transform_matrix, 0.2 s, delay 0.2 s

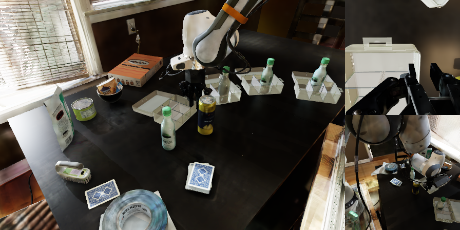R 564 -125 54, -2 1 -100, -100 -1 2, 28. Camera 195 495 546, 49 -63 -60, -80 -60 -3
matrix: 0.008 -1.000 -0.020 0.564 -1.000 -0.008 0.010 -0.125 -0.010 0.020 -1.000 0.054; gripper: 0.028

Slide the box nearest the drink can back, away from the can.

matrix: 0.010 -1.000 0.000 0.567 -1.000 -0.010 -0.005 -0.127 0.005 0.000 -1.000 0.049
